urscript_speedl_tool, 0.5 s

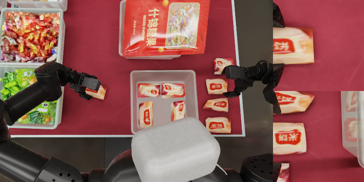R 417 1050 218, -31 95 0, 0 0 100, 89. L -219 1113 200, 30 95 -9, -31 0 -95, 64. Camera 1124, 0 99 17, 100 0 0

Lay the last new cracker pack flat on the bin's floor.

speedl(in_tool([0.000, 0.000, 0.000, 0.00, 0.00, 0.00]), a=5) # right
rq_move(7) # right
speedl(in_tool([0.147, 0.001, -0.154, -0.16, 0.01, 0.48]), a=5) # left
rq_move(93) # left
